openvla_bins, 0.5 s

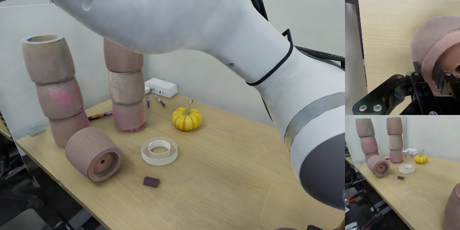R 251 261 338, 1 85 52, -80 -31 51, 22. Camera 556, 0 -85 -52

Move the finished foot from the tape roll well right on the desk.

128 138 135 128 128 128 0
